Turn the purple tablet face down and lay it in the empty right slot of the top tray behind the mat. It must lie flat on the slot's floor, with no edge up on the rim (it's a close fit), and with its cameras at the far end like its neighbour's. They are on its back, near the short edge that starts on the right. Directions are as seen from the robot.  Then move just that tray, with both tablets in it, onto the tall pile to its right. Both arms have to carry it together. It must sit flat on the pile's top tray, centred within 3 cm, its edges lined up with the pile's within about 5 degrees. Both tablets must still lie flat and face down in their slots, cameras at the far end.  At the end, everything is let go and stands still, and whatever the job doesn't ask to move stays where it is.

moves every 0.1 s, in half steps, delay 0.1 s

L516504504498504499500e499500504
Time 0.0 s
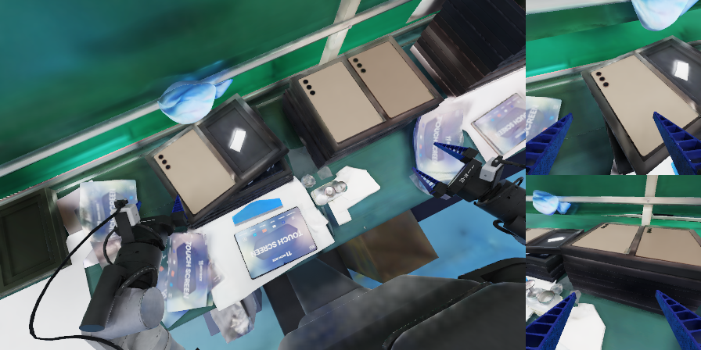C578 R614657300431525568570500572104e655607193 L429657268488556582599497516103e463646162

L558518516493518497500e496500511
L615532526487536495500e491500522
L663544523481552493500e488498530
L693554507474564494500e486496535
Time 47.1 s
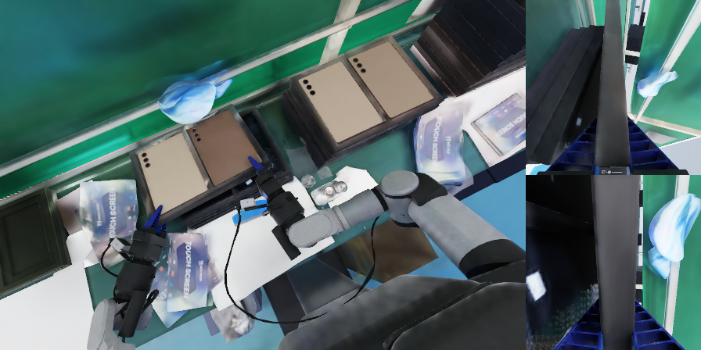C578 R488678303441526576488404523025e584637266 L424677264512524596488404525024e440620152

R500500500500500500477
R505490498 L505488498
R510478495 L509478493502500501490
R512472492 L512472492504500500490
R507474494 L507476494
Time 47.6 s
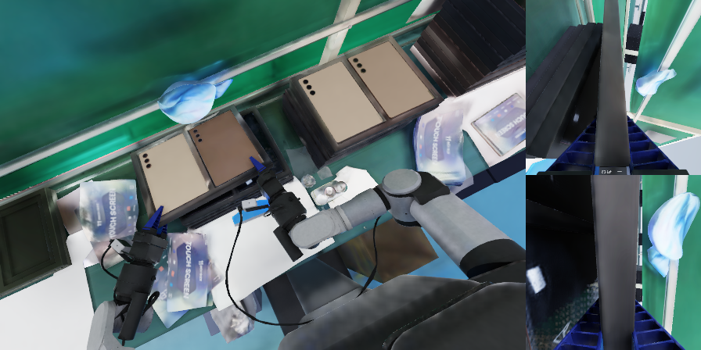C578 R489677302441527576487404524025e585637267 L426675263512523596487404525025e440619150

R512478496 L512480496504498501490
R520482497504500501490 L520484497
R524484494 L523486496504500500490
R524484492504500500490 L523488496
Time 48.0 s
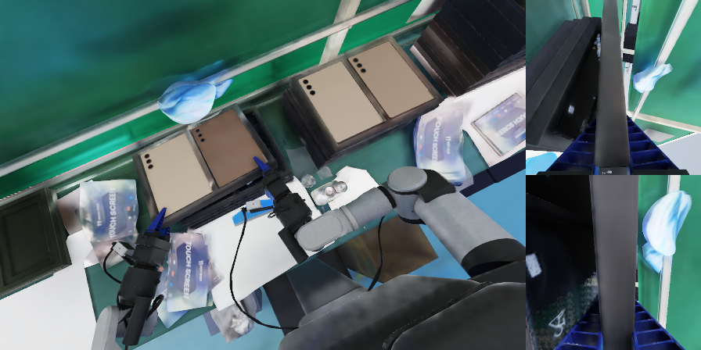C578 R493674301441526576487404523025e588636268 L429672262511522597488404523025e441618146

R526484495 L526488495505500498490
R526484495504498500490 L527488496
R526484495 L526486495
R520486497 L520486497504500500490
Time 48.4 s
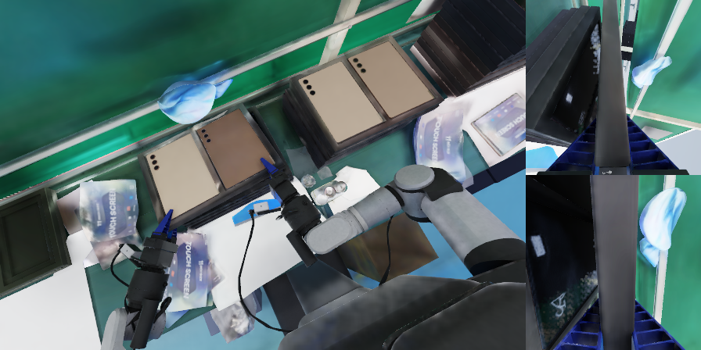C578 R498672300441526576486403522025e593636269 L435671261512520597487403522025e443619143

R520486497504500501490 L520488497
R526486495504500500490 L526488495505502498490
R527486496 L527488496505504498490
R527486496504500500490 L529488496505506498490
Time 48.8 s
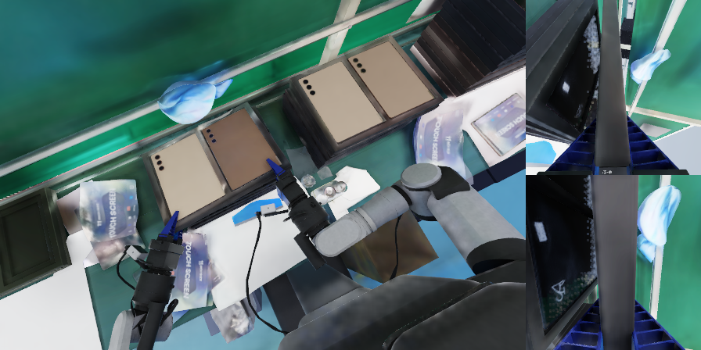C578 R503670298440525576486403520025e597635270 L439670260512519597487403520025e445619141

R529486498 L532486495505506498490
R529486498504502500490 L533488493505506498490
R529486498 L533488493505506498490
R528486500504500500490e531502493 L530486495505506498490
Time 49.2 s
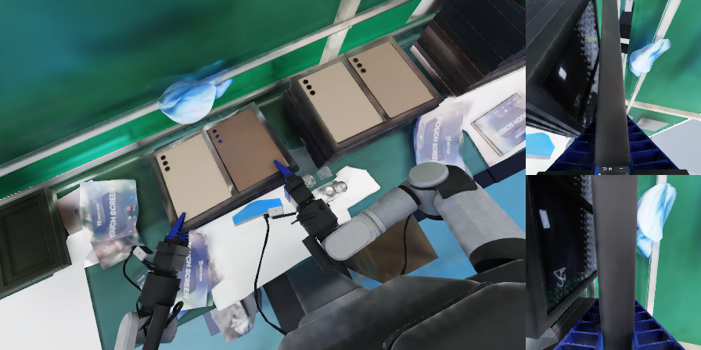C578 R508668297440523577486403519025e601635270 L445669259516517597487403519025e447619139

R528486500506500500490e533504492 L530488495505504498490
R530488501 L530488495505504498490
R530488499 L530488495505506498490
R530486499 L532488495505506498490
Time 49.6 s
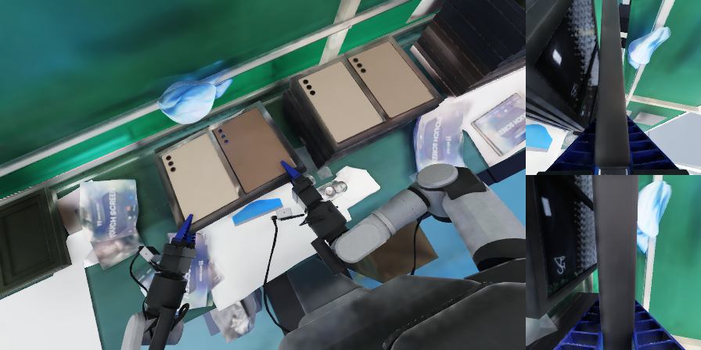C578 R513666296440522577486402516025e607634270 L450668258519514597486402517025e448620138

R532486500504502500490 L533488493505506498490
R532486502 L533488493505506498490
R532486502504502500490e535500488 L532488495505506498490
R530488501e534502485 L530488495505504498490
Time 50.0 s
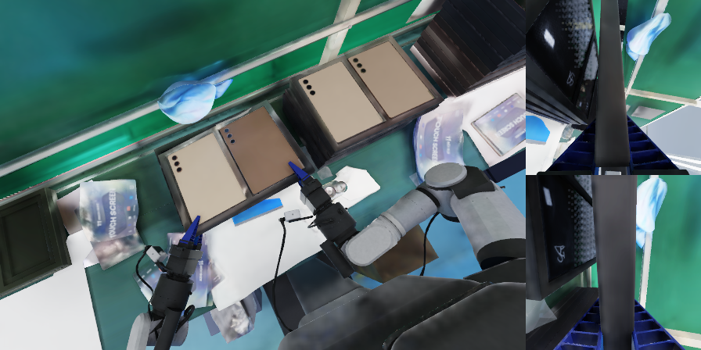C578 R519664295440521577485402515025e611633270 L456667257522512597486402515025e449620137

R528486505504502500490 L529486498505504498490
R529484509 L529482503504506500490e496494500
R531482510 L531480504504506500490e492492503
R531482508504502501490 L531480504503506499490
